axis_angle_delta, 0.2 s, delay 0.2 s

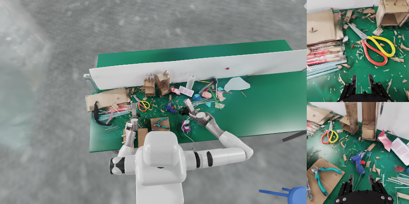R 461 -234 192, 65 41 -64, 53 -85 0, 39. L 513 171 72, 72 -2 -69, -4 -100 -1, 30. Camera -129 36 1399, 49 -2 -87, -7 -100 -1

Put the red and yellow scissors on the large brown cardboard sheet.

right position: 0.1 0.0 0.0; rotation: -0.03 -0.90 -0.44 0.2; gripper: 4.0
left position: 3.3 -2.2 -0.2; rotation: -0.07 0.08 0.99 12.5; gripper: 3.0
